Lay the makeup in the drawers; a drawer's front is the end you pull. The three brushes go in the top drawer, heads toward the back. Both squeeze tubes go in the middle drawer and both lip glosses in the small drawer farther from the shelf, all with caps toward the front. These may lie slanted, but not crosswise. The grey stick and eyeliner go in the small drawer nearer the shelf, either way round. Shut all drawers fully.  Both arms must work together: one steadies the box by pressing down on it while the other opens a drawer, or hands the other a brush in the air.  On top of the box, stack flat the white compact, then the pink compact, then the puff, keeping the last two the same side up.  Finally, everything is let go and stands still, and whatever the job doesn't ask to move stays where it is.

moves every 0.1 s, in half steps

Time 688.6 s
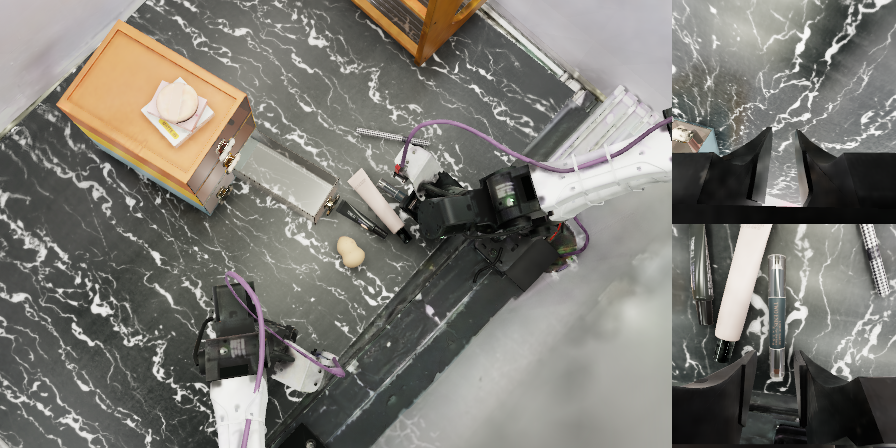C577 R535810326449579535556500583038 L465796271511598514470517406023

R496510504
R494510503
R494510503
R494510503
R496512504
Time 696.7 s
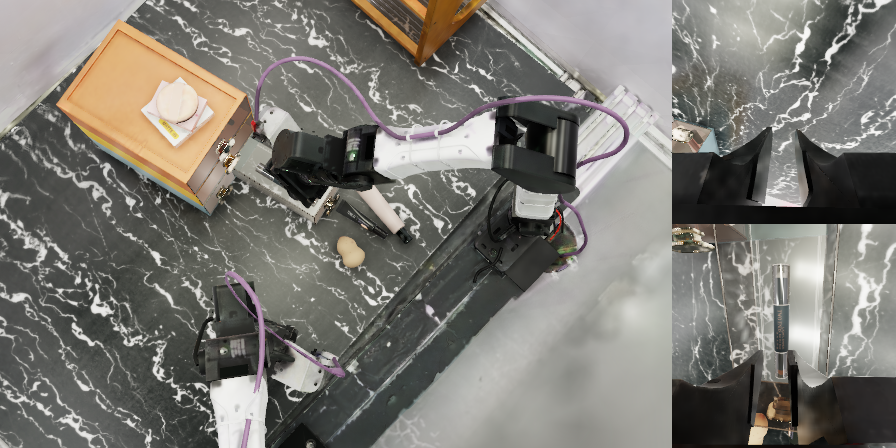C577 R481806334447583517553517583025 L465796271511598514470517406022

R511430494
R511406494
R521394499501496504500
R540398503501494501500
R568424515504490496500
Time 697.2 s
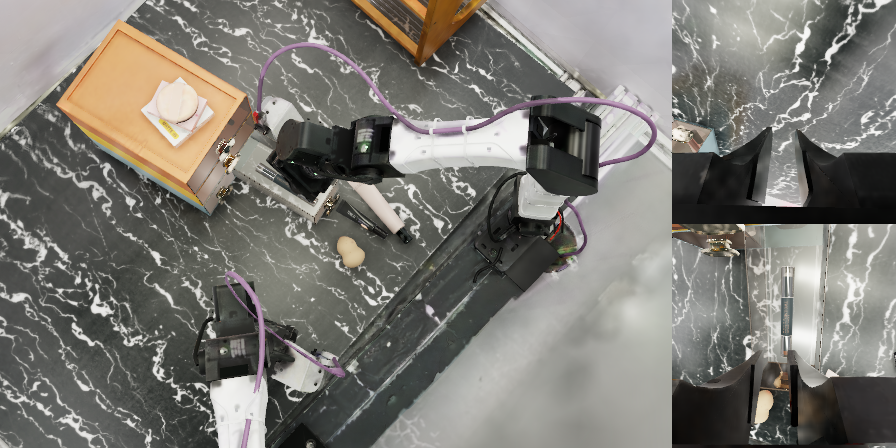C577 R483793333445581517551517584025 L465796271511598514470517406022

R586442525504486493500
R592456534504484493500
R603478539506482492500
R608496537507480487500
R609504534507476487500
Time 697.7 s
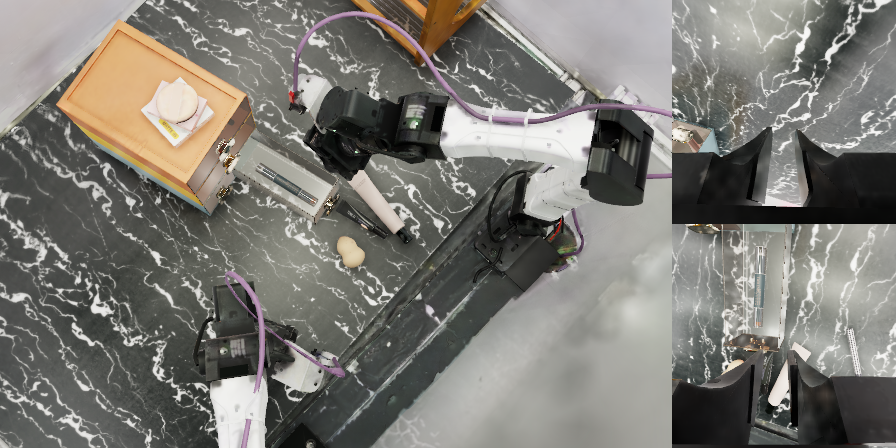C577 R497785341443580517545513588025 L465796271511598514470517406022

R580504519504480490500
R576510523504478493500
R575518528506476494500
R587526535507474496500
R566518528506478497500
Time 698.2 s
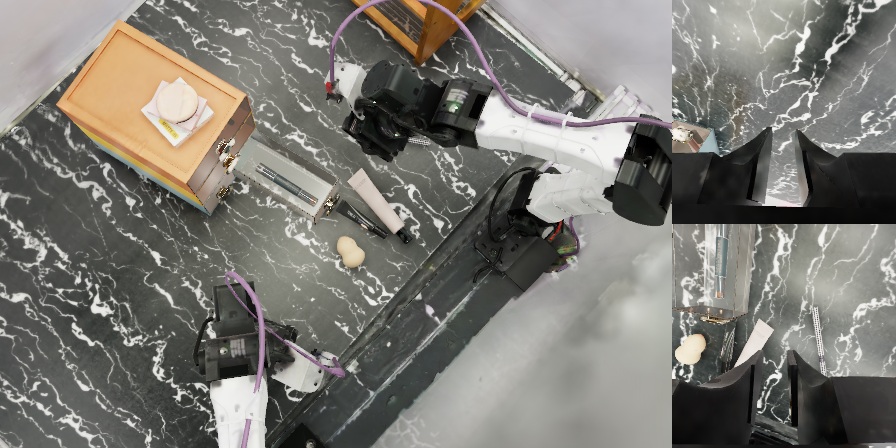C577 R512787349443581517538507592025 L465796271511598514470517406022

R556522526507476501500
R549534527507472501500
R558550536508472503500
R541534530507478504500
R518528521508478509500
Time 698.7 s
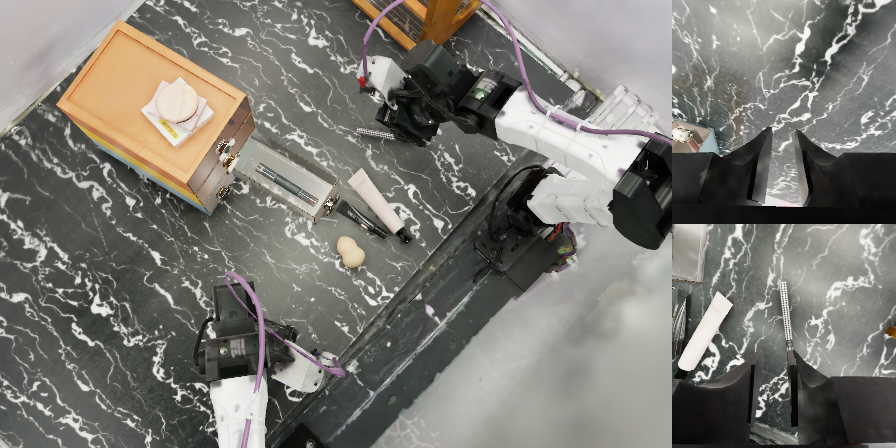C577 R523794356443581515529503596025 L465796271511598514470517406022

R501526513507478510500
R503534511504482510500
R506534511503486509500
R501526510503488509500
R497522506501492507500
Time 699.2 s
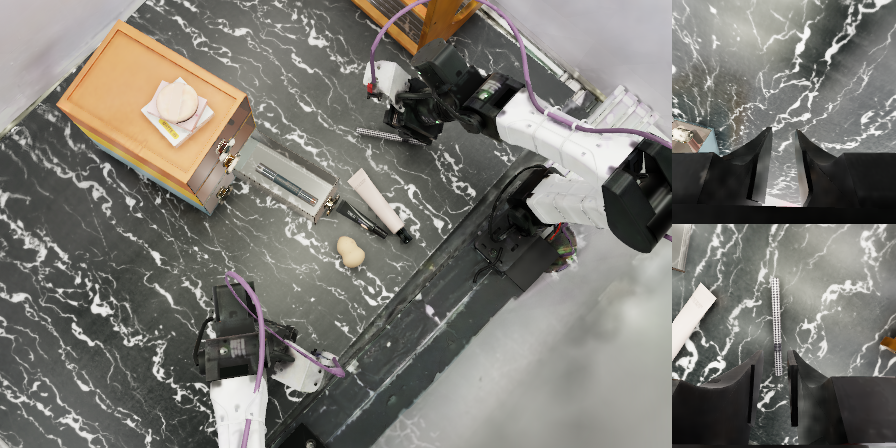C577 R525800359440579514522500598025 L465796271511598514470517406022

R494520500500494506500
R494520497499496504500
R496522496496496504500
R496522496496496504500
R496520496496496504500
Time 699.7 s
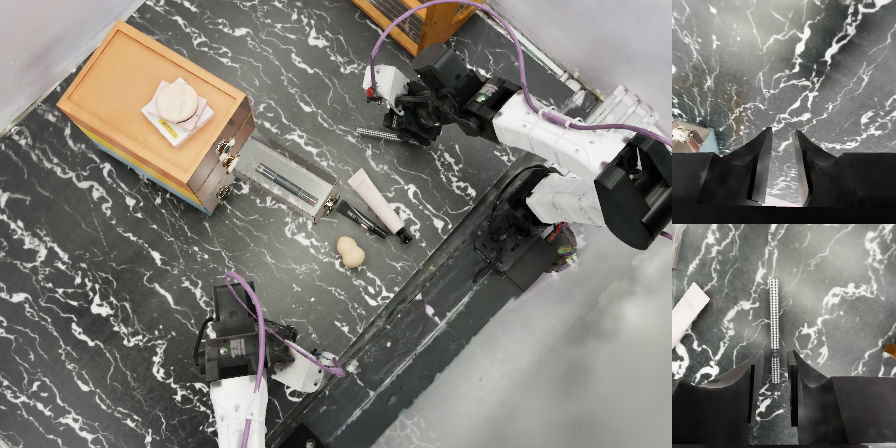C577 R524804359439578513520499598025 L465796271511598514470517406022

R499514496
R499508496
R499504496
R499504496
R500504494
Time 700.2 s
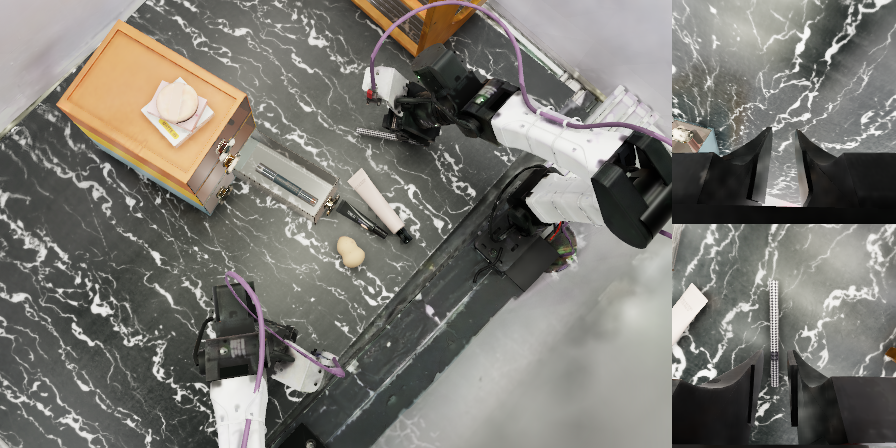C577 R524804360438577513519499598025 L465796271511598514470517406022

R501504493
R501504493
R501504496
R500502497
hold
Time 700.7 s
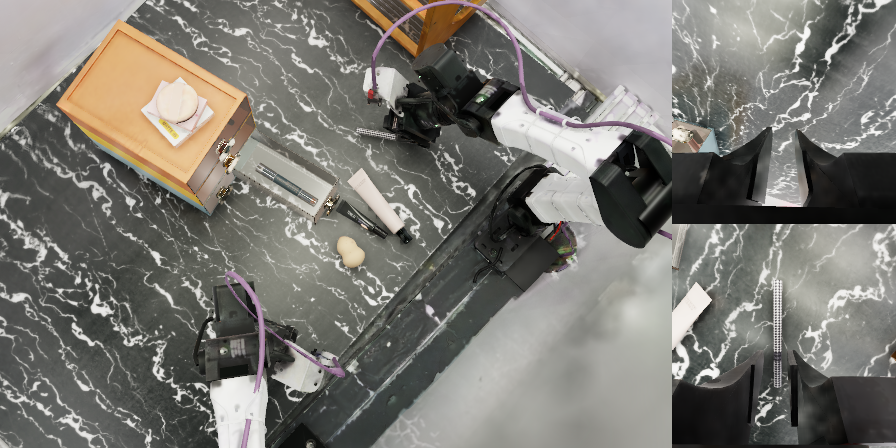C577 R524805359437577511519501598025 L465796271511598514470517406022

hold
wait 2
R501506499501502499506
R501512499501502499506
R503514500
R500516503
